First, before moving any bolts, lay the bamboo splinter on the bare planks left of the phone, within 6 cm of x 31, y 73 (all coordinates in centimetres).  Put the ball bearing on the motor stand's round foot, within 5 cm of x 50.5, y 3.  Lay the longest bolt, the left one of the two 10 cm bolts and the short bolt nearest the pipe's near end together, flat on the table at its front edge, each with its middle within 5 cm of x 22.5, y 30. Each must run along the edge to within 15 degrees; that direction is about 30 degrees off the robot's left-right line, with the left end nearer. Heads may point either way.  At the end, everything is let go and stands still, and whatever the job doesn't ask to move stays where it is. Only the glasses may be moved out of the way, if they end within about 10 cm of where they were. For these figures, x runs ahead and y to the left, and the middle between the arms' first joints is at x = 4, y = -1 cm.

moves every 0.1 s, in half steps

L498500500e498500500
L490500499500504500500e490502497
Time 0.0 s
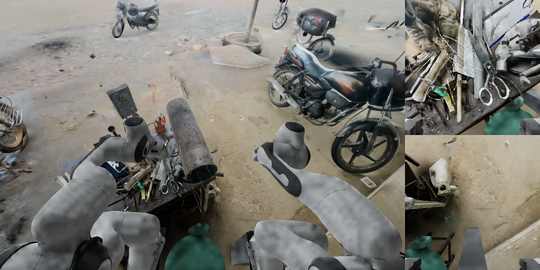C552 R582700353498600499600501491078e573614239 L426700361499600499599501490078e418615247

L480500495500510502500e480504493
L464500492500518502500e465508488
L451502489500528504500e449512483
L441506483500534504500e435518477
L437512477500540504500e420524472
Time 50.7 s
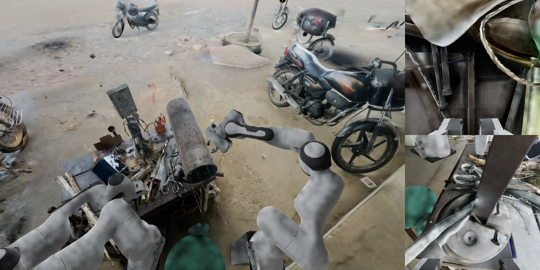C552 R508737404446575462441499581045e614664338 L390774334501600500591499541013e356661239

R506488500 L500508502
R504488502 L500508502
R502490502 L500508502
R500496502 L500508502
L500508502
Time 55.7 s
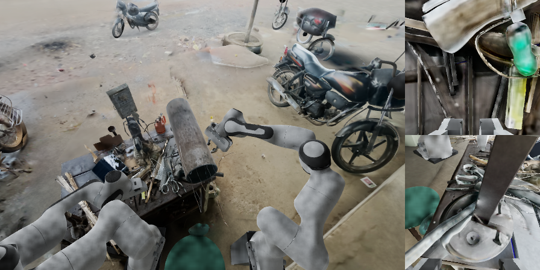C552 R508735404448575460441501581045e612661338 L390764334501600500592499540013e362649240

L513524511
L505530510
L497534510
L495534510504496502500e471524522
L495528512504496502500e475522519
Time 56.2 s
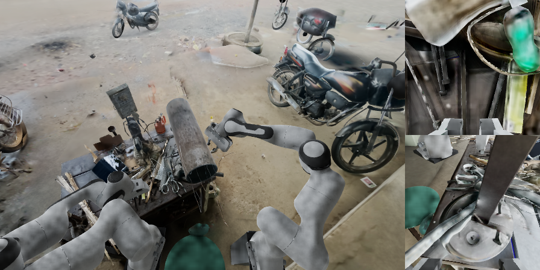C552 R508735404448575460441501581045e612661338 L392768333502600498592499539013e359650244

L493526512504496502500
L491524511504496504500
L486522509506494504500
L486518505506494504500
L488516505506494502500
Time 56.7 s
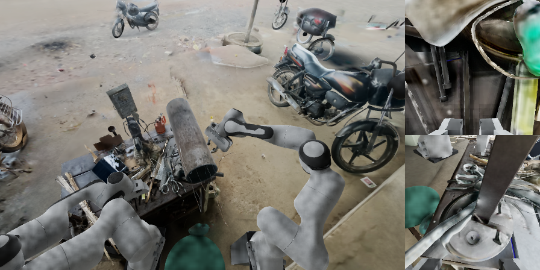C552 R509736404448576460441501581045e612661338 L391771333502600498592499539013e357651245

L490514507504496502500e492508504
L492512506504496502500e492508506
L492510506504496504500
L494510506
L494510504
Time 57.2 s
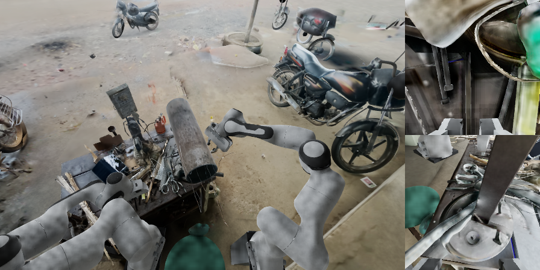C552 R509736404448576460441501581045e612661338 L390771334503600499592498540013e357651245

L494510504
L496508504
L496506504
L498502504
hold
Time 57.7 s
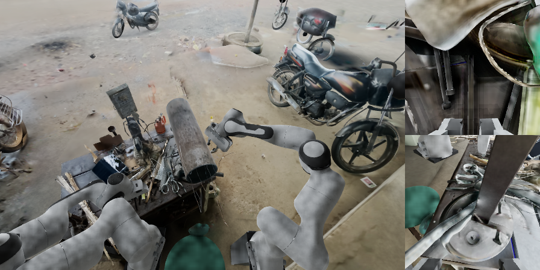C552 R509736404448576460441501581045e612661338 L390772334501600500591499541013e356652246

hold
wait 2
L502504500
L502510498
L502512498
L502514500
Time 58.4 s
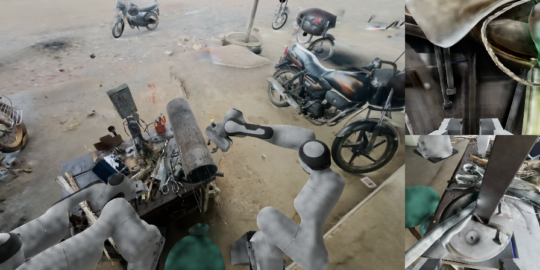C552 R509736404448576460441501581045e612661338 L389773333500600500591500541013e356652247

L502512504
L502510506
L504506508e491506511
L504504508e492506508
L502504506
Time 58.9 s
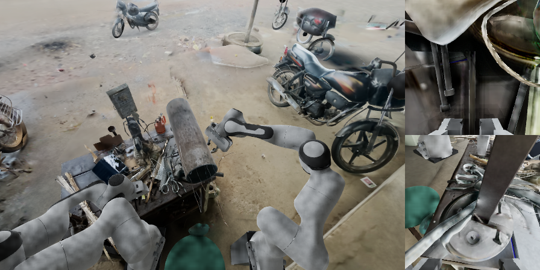C552 R509736404448576460441501581045e612661338 L390774334500600500591500541013e355652248

L502502504
hold
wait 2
L500502502500500498495
L500500502500500498495
L500500502500500498495
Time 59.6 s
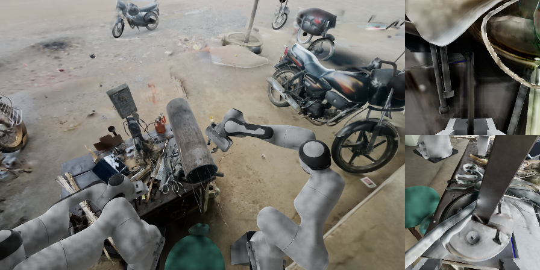C552 R509736404448576461441501581045e612661338 L389775334501600500591499541004e355653248

hold
hold
hold
L502474500498500498506
L502448500494502498500
L508424498488506497500
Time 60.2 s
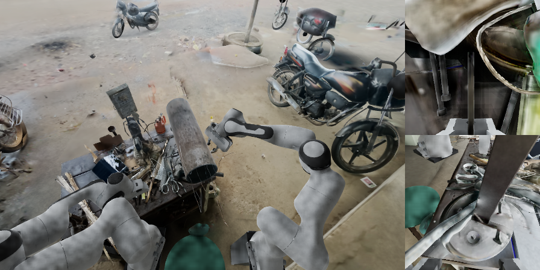C552 R509735404448576461441501581045e612661338 L390772336503600500590497543004e356652248

L511408485482514497500
L526416467474532493500
L540430452468546492500
L557454443467568486500
L571472444471582481500
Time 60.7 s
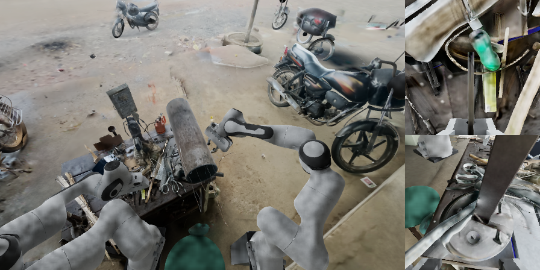C552 R509736404448576461441501581045e612661338 L395757337511599488597492521004e360646246

L577488448477594477500
L584496454483600473500
L586500461484602471500
L586500465486602469500
L588500465488602467500e447548557
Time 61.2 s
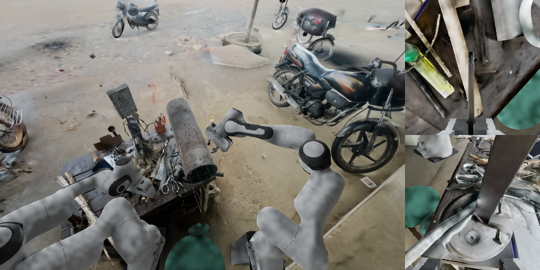C552 R509736404448576461441501581045e612661338 L408757332514595473589476461004e355648255

L586500465488602465500e445554563
L582506468490594466500
L577512470494586468500
L561530475505566478500
L547544478513552487500
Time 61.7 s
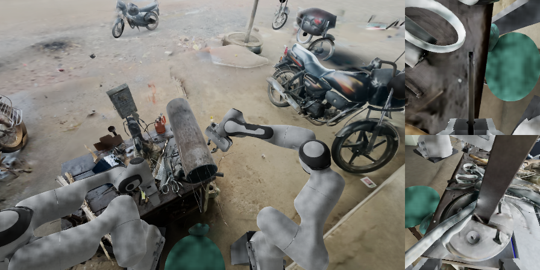C552 R509736404448576461441501581045e612661338 L423760329513593465552464423004e347656267

L529558482526532497500
L523562483532518502500e490520509
L515554483530508506500
L513542481528502509500
L509528485522500509500
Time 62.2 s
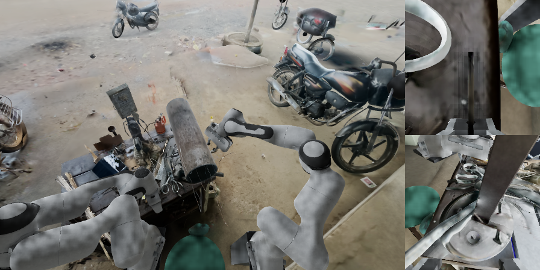C552 R509736404448576461441501581045e612661338 L425771329509598483543481412004e345660271

L507518490518500509500
L505510490512500507500
L506504492508500506500e507478518
L505500490e507476516
L503498490
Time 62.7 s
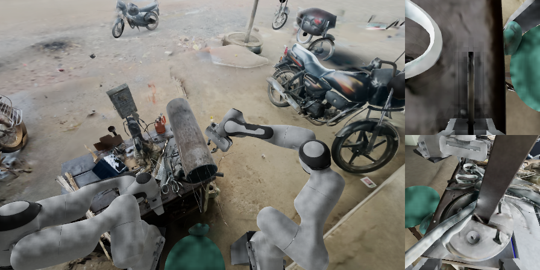C552 R509736404448576461441501581045e612661338 L427774329507599489544487411004e344662272

L497498488
L495498488
L493498488
L493498488
L493498486
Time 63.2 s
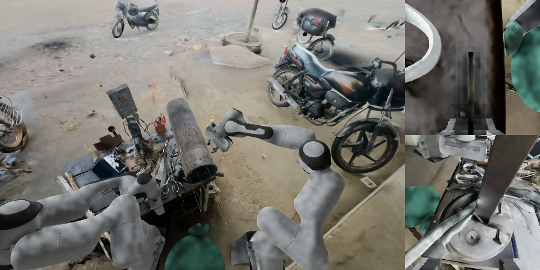C552 R509736404448576461441501581045e612661338 L427773329507599490544488411004e344661272

L493498488
L493498490
L496500494
hold
hold
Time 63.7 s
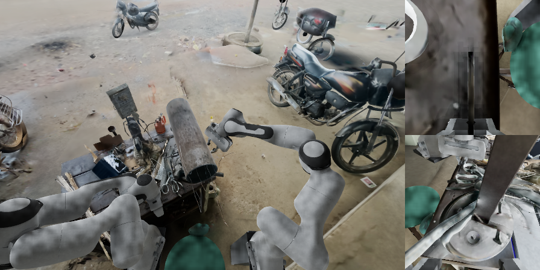C552 R509736404448576461441501581045e612661338 L426774327505599490544489411004e345658273

L502498506
L502498506
L502498506
L502498506
L502498506
L502500504
L502500504
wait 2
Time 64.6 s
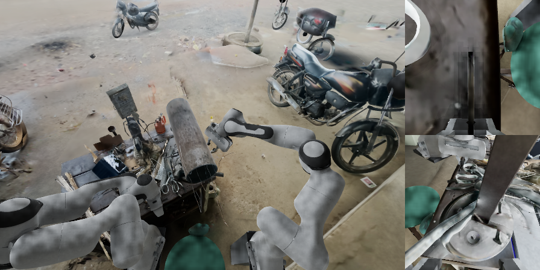C552 R509736404448576461441501581045e612661338 L426773328504599490544489411004e345658273

L502500502500500498514
L502500502500500498511
L502500502500500498507
hold
hold
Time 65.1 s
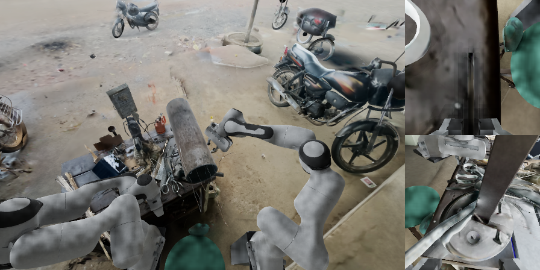C552 R509736404448576461441501581045e612661338 L426773328504599490544489411013e345658273

hold
hold
hold
L492476498482496497500
L486450497464492496500
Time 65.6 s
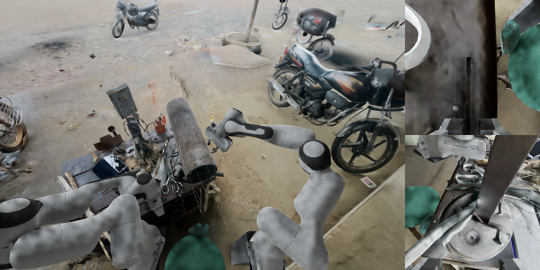C552 R509736404448576461441501581045e612661338 L427772327507599486546484413013e346657272

L464436496454480498500
L446432495454470502500
L423448488462450508500
L409460481471434514500
L397478475481420523500
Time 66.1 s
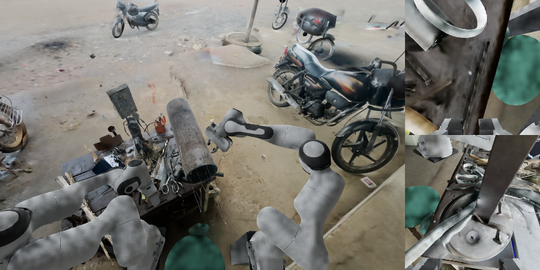C552 R509736404448576461441501581045e612661338 L417761329513593467568467434013e350653263

L392490470487410529500
L392498466490406535500e575444400
L392500464492406536500e580440416
L394502465494406540500
L392504470496408542500
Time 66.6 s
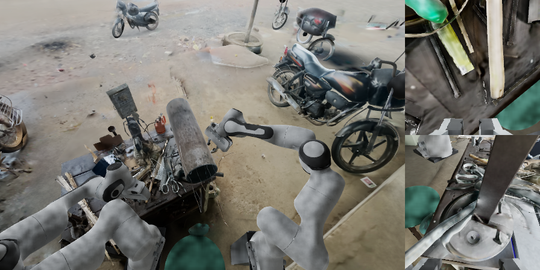C552 R509736404448576461441501581045e612661338 L398759326516595474597480488013e361649242

L392506474504412540500
L392508474512418539500
L405512475520432533500
L419516474524444529500
L449522475523464521500
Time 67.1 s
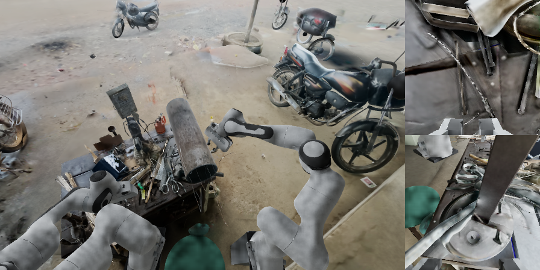C552 R509736404448576461441501581045e612661338 L378760325506600493594497535013e374646230

L475528477519478513500e537490476
L499526480510490507500
L509522485506496506500
L513514489
L514508491
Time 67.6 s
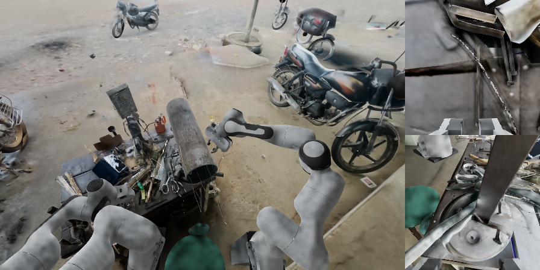C552 R509736404448576461441501581045e612661338 L375763324502600501591497541013e377648225

L513506489
L511506489
L511506489
L511506489
L507504490
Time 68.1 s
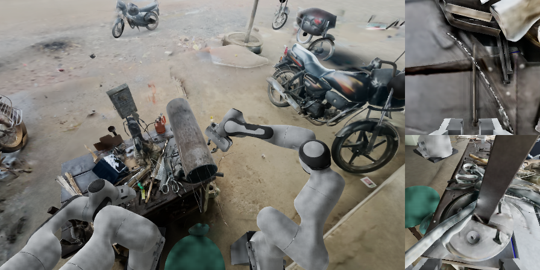C552 R509736404448576461441501581045e612661338 L376763324502600502591498541013e377647225

L501504490
L498502492
L498502494
hold
hold
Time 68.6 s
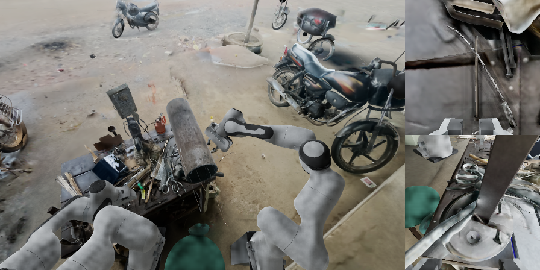C552 R509736404448576461441501581045e612661338 L376764322501600500591499541013e378645227

L500498504
L500498506
L500498506
L500498506
L498498504
L498498504
L498498504
L498498502
L496510506500498500500
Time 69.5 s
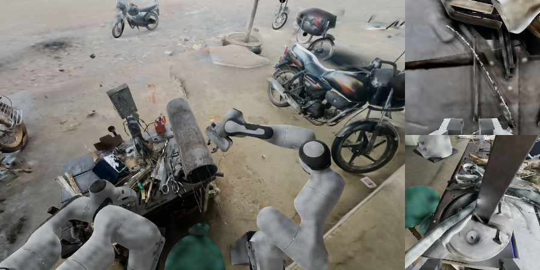C552 R509736404448576461441501581045e612661338 L377764322501600500591499541013e377645228

L496522508
L498534508
L496540508
L496532508
L499528510
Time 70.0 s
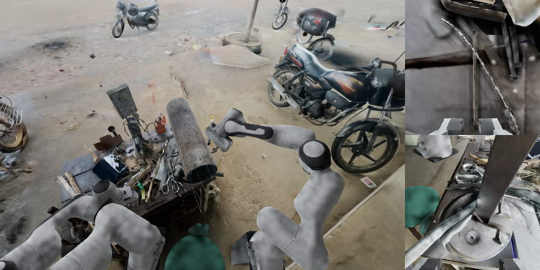C552 R509736404448576461441501581045e612661338 L377768322499600499591501541013e372646231

L501526512
L501522510504498496500e474528501
L501524510504498496500e474530501
L501524510504498496500
L499524510
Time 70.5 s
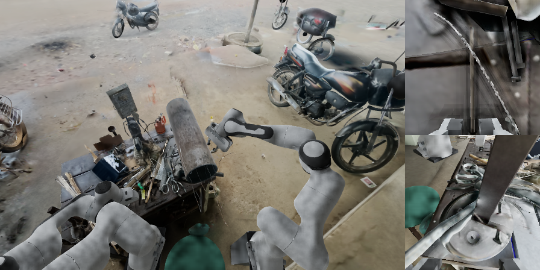C552 R509736404448576461441501581045e612661338 L378771322499600499591501541013e369648233

L499524510
L497522510
L497522510504498496500
L497518510504498496500e484526497
L498514508504498496500e486524497
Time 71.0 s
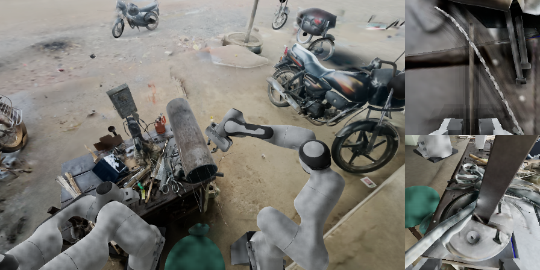C552 R509736404448576461441501581045e612661338 L378773323499600499591501541013e367649234

L498512508
L498510508
L496510506
L496510506
L496508506
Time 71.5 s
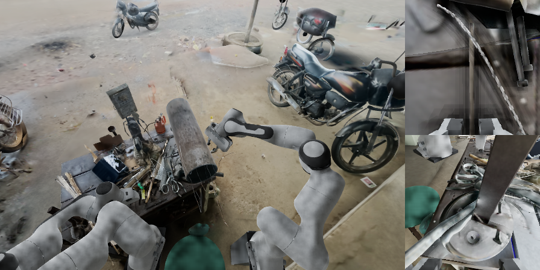C552 R509736404448576461441501581045e612661338 L378774323500600499591501542013e366650234

L498506506
L500502506
hold
hold
hold
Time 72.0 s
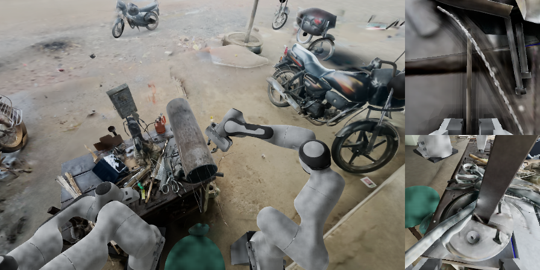C552 R509736404448576461441501581045e612661338 L378775324501600501590498543013e365652233

L498500494
L498500494
L498500494
L500500494
L500500496
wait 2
L500500496498500500495
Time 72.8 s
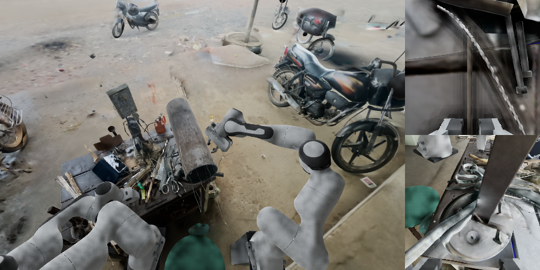C552 R509736404448576461441501581045e612661338 L378775324501600501591499542010e365652233

L500500496498500500495
L500498496498500500495
hold
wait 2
L496494496498500500506
L494490492
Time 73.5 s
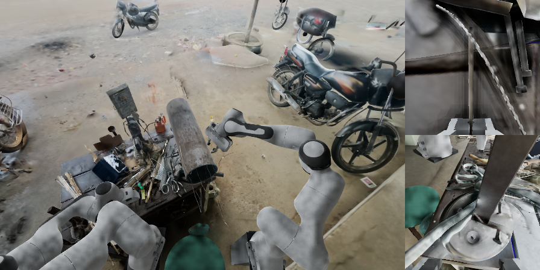C552 R509736404448576461441501581045e612661338 L378775324501600501591499542002e366652233

L485490489
L481490485
L479490481
L481490481
L489464485494500496500
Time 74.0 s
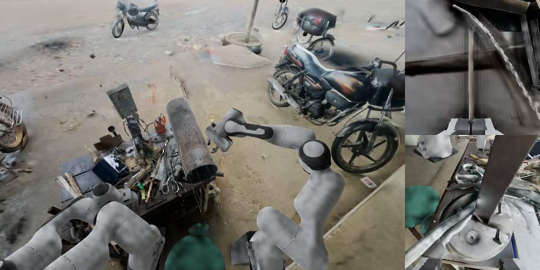C552 R509736404448576461441501581045e612661338 L375774322501600500591499541002e368651231

L497438490488502495500e550410529
L516422491480514493500e555392547
L533418486472526491500
L563436481467548486500
L581452482467564482500
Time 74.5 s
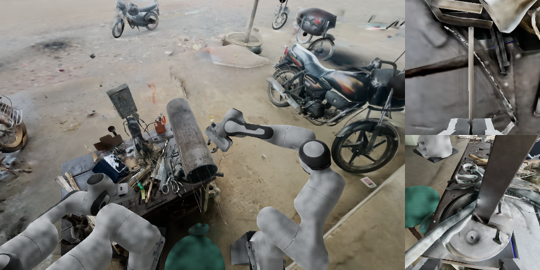C552 R509736404448576461441501581045e612661338 L377761323507599489596496526002e373641235

L591476485475580475500
L596490493482588471500
L598498499486592467500
L600500505490594464500
L601500509492594464500e427538556
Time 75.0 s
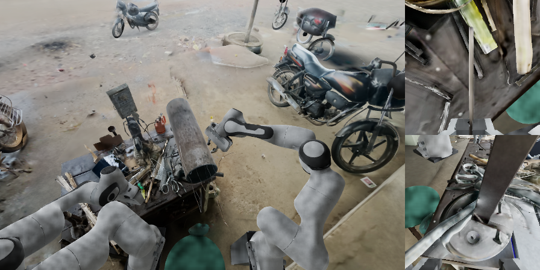C552 R509736404448576461441501581045e612661338 L392759322512595472593479469002e368639244

L603500511492594462500e419550562
L607500510494590460500
L607502512494588458500
L605510515500572464500
L601518515506560470500
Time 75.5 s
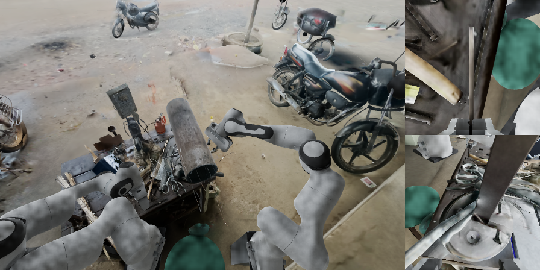C552 R509736404448576461441501581045e612661338 L409761324511592462556462426002e356645257

L585530516515538479500
L571540520525522489500e456552546
L553544521534508494500e467544528
L545542520536500500500
L533534518534494502500
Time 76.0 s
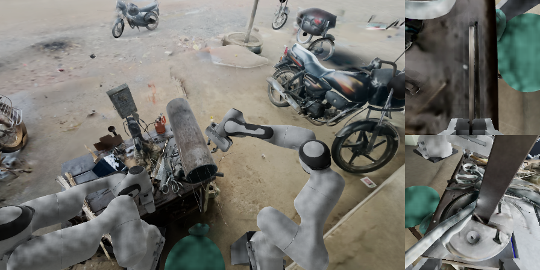C552 R509736404448576461441501581045e612661338 L417769327507597475541475412002e349652266

L525528517532492504500
L519518517526492505500
L519512513522494503500
L519506511516494501500
L520504509512494499500
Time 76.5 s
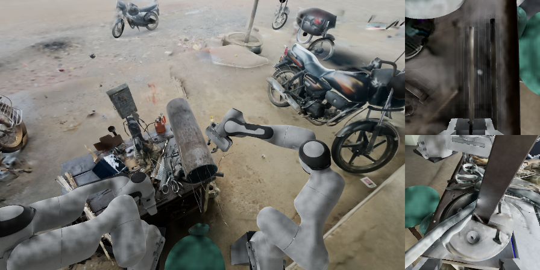C552 R509736404448576461441501581045e612661338 L417772329502599489541489410002e348654266

L520502505508494498500e497498518
L522500505506494496500e499496518
L520498503504494496500
L516500503504494496500
L514500501504492496500
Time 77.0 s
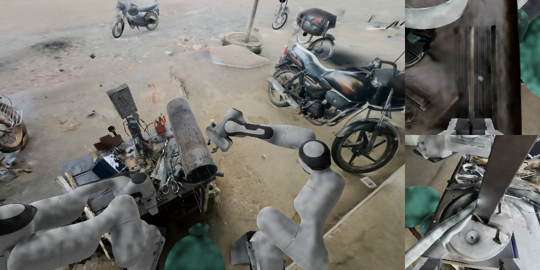C552 R509736404448576461441501581045e612661338 L418772330503600491542491410002e348654267

L512500501502494498500
L506500500
hold
hold
hold
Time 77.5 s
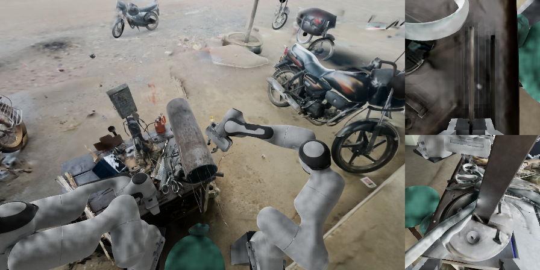C552 R509736404448576461441501581045e612661338 L420772330504600492544491411002e348654269

L496500498
L496500498
L496500498
L496500498
L496500498
L496500498
L496500498
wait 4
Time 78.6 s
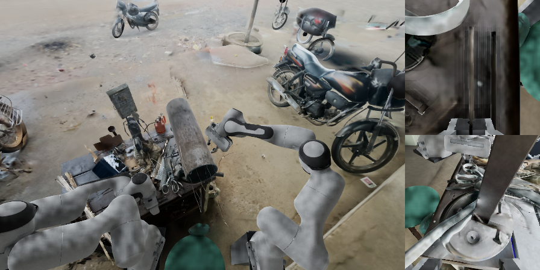C552 R509736404448576461441501581045e612661338 L419772330504600492544491411002e348653269

hold
hold
L502500500500500500515
L502500500500500500515
L502500500500500500510
hold
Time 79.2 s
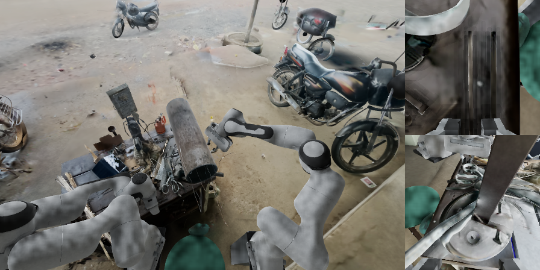C552 R509736404448576461441501581045e612661338 L419772330504600492544491411015e348653269

hold
hold
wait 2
L502478504490496499500
L502456508478490495500
L499444524480474499500
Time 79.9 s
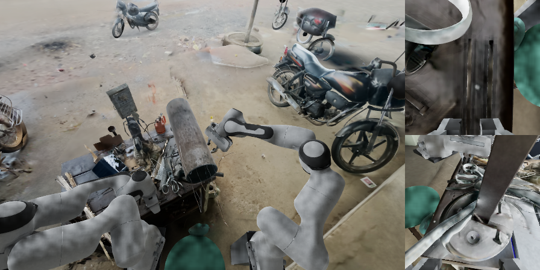C552 R509736404448576461441501581045e612661338 L421769331506599487548486413015e349652269

L492442538486464505500
L487456551501446510500
L489466559509432514500
L491480557515432511500
L495490556517438511500
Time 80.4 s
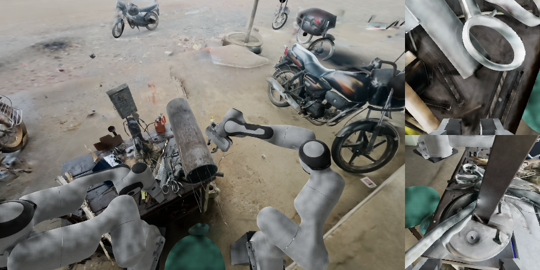C552 R509736404448576461441501581045e612661338 L419762339503600492576493435015e350649270

L499500550516456507500
L500506542514468505500
L504510532508482502500
L503512522504490498500
L503510516502494496500
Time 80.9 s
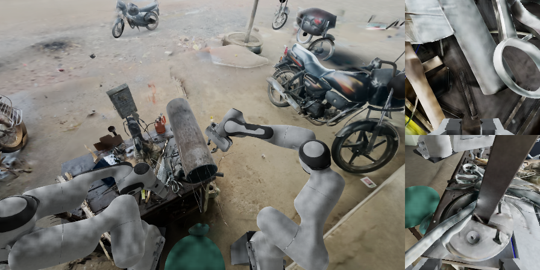C552 R509736404448576461441501581045e612661338 L419763343499600499586500449015e349649273

L501506514
L501504514
L503502514
L503502514
L503502512
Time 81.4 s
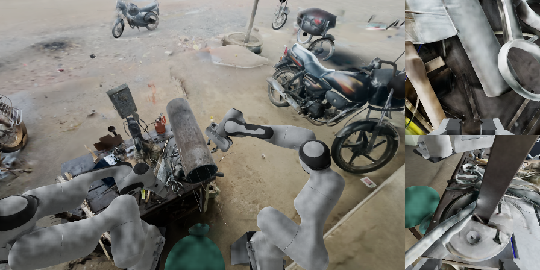C552 R509736404448576461441501581045e612661338 L419764344500600499586500450015e349650274

L505500510
L506500508
L506498504
L504500502
hold
